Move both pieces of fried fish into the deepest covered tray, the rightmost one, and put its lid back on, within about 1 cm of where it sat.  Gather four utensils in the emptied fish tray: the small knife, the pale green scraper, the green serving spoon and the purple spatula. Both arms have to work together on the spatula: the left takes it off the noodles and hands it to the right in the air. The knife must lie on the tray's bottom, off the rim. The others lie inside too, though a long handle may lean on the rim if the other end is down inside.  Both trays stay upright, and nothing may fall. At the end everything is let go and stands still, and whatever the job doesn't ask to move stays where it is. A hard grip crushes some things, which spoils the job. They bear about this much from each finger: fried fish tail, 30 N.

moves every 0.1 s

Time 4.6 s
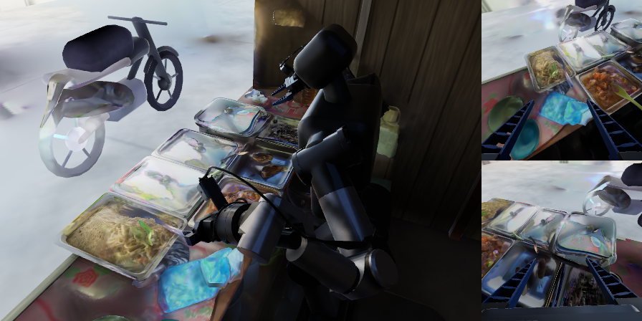C536 R539666599420560504506500600101e636659563 L475663405444557560576504565101e567656361

R491505508499504499495
R481510516499508497495
R469516523499511495489e491479523
R461519529498514495491e484475529
R458525532498515493486
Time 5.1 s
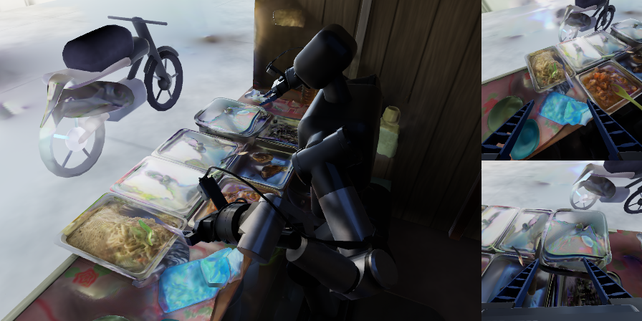C536 R526673611427565519528502596087e629652571 L475663405444557560576504565101e567656361

R454524534498516493490
R452522534498516493485
R451521535498516494490
R453519533499516494487
R456516529499514495491
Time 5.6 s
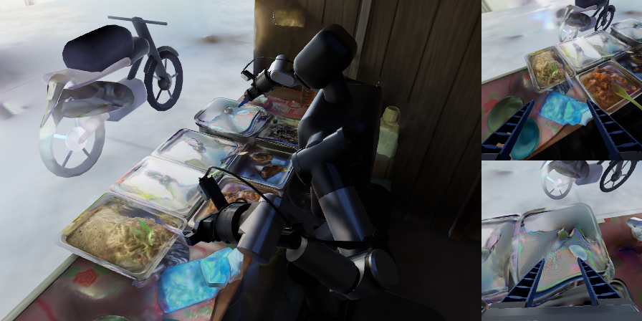C536 R503686630445574538557500582065e603647583 L475663405444557560576504565101e567656361

R464511520498510497491
R473508515498508498495
R485503507499504499500
R494500500
hold
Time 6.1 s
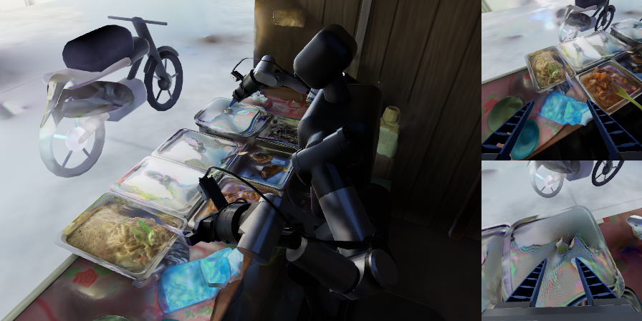C536 R494689636451576541564500577058e587648582 L475663405444557560576504565101e567656361

hold
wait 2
R495509504500501500500
R491517510500502500500
R487524512
R485525514
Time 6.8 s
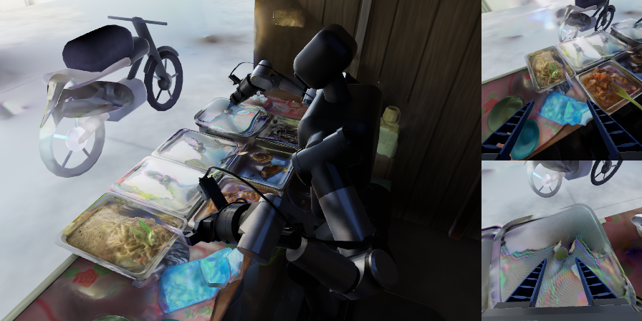C536 R491696640451576542565500576058e582649581 L475663405444557560576504565101e567656361

R487521511
R489515508
R493507504500501500494
R498501501500501500494
R500501500500500500460
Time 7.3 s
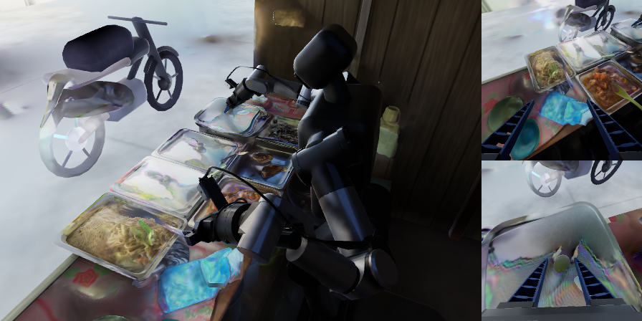C536 R487701643452576543566500575046e575650579 L475663405444557560576504565101e567656361

R500502500500500500460
R500501500500500500461
R500500499500500500470
R500487499500500500470
R500474500500500500470
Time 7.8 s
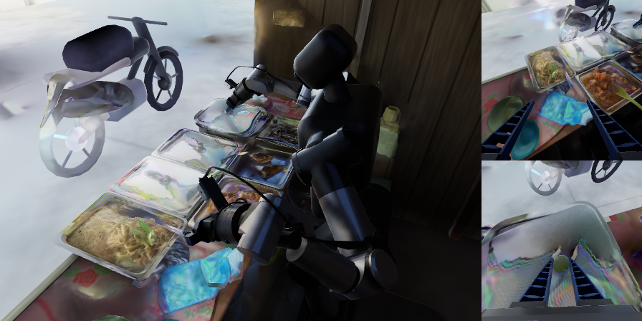C536 R488700642453578542566500575031e576649579 L475663405444557560576504565101e567656361

R499465503
R497462503
R497477502
R497488503
R499495502
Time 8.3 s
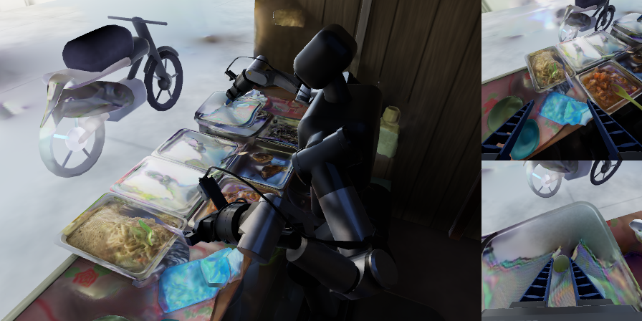C536 R487691643452577542566500575031e576645580 L475663405444557560576504565101e567656361

R499495502
R499495502
R499495502
R499495502
R499496501
R499498500
hold
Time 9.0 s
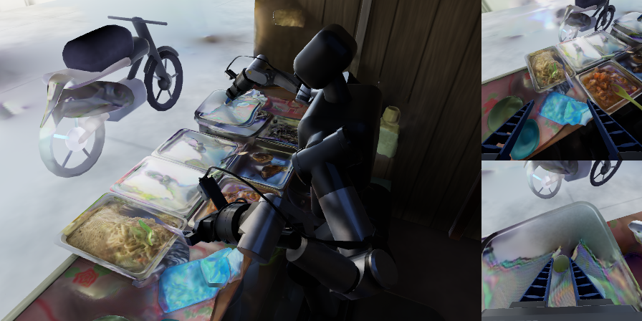C536 R487690643452577542566500575031e577645581 L475663405444557560576504565101e567656361

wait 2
R512501497
R524501494
R542506492499500498490
R552508488
R559508487499501498490
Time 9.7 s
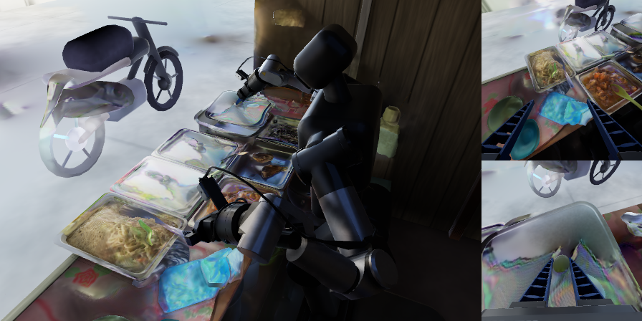C536 R503689638451577541566501575031e595647583 L475663405444557560576504565101e567656361

R563509486499501497490
R565509487499500497490
R566509486498500497490
R566508486498501497490e560491483
R565508486e557494476
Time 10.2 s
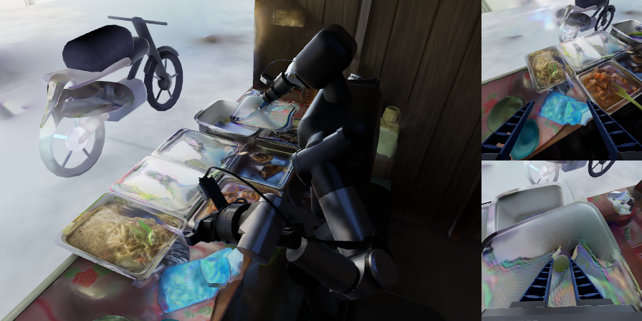C536 R534691630452579539565502576031e625646577 L475663405444557560576504565101e567656361

R566508486
R566509485498502498490
R566508485497502498490
R565507485498502498490
R564511486498502498490
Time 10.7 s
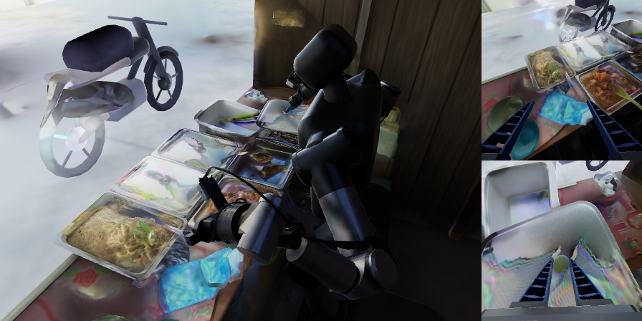C536 R565693622454580537565502576031e647648559 L475663405444557560576504565101e567656361

R563515485498502499490
R544531490
R525547495
R510546495
R504537497
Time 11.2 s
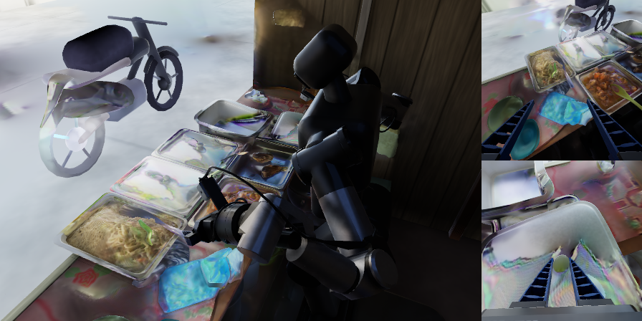C536 R579710619455581538566502575031e654653544 L475663405444557560576504565101e567656361

R500526499
R501520498
R502511498499500499525
R502504499499500499525
R502502499499500500520
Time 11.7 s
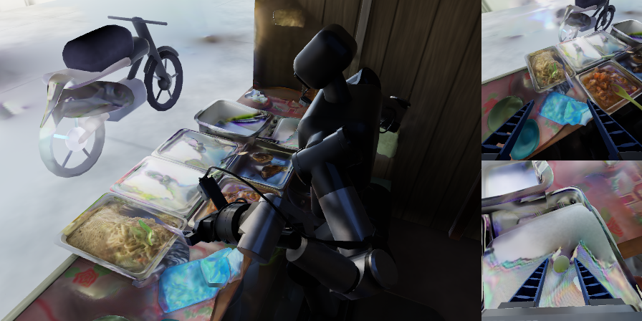C536 R579716619455581537566502575052e653656544 L475663405444557560576504565101e567656361

R503503499
R504503499
R503503499
R502502499
R502502499
R502502499
R501501499
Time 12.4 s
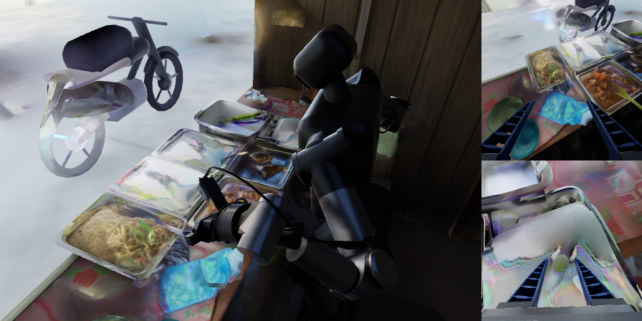C536 R579716619455581537566503575054e653656543 L475663405444557560576504565101e567656361

hold
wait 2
R503489497
R505477494
R494475484501493499500
R481478472502485498500
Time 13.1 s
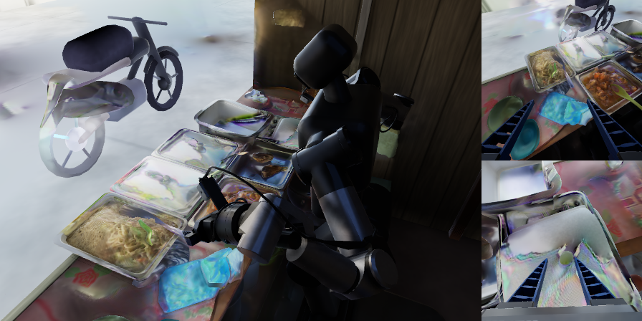C536 R578709613453582533561503579054e655652543 L475663405444557560576504565101e567656361

R467490464501480498505
R460501461501477498505
R455506457500475498505
R454506457500475499500
R454505458501475499500
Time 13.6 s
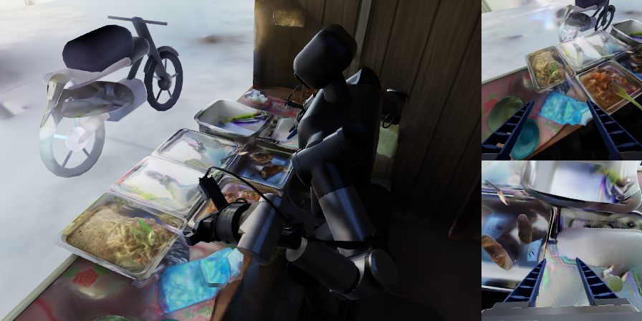C536 R558710592446583512523500597060e651651551 L475663405444557560576504565101e567656361

R454505457501475499500
R458504461501477499505
R462504465500479499505
R470502474500484499500
R477501482501489499500e479507516
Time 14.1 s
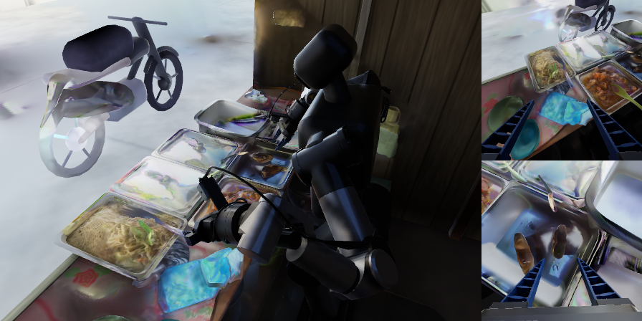C536 R540713574448585493488500599065e641652564 L475663405444557560576504565101e567656361

R487500491501494500500e488506507
R494499498
hold
hold
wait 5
R494509500500504500500
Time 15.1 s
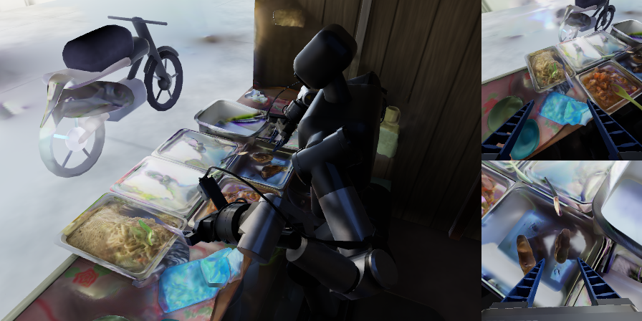C536 R538714573448585493486499599065e637655565 L475663405444557560576504565101e567656361

R489519500500508500500
R485526497500506500500
R482529496500503500500
R484524496
R487519497
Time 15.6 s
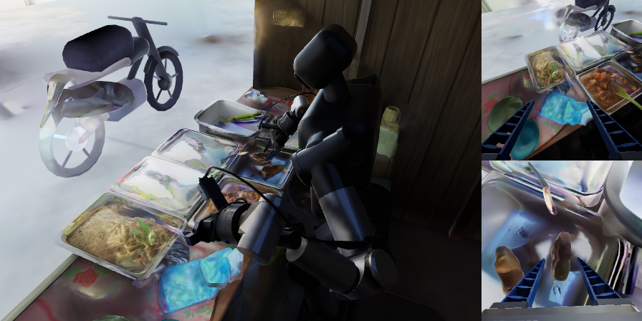C536 R530726572447585497493499600065e631663563 L475663405444557560576504565101e567656361

R492509500499501501494
R497502499499501500494
R500500500500500500488
R500500500500500500488
R500500500500500500488
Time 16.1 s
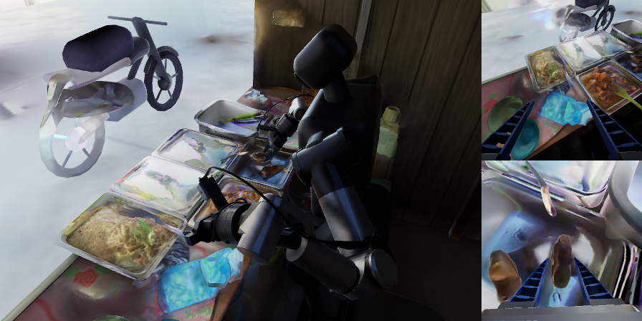C536 R529727572447585497494500600049e630664563 L475663405444557560576504565101e567656361

R501500500500500500488
R501500500500500500488
R500501500500500500488
R500487500500500500488
R500473500500500500494
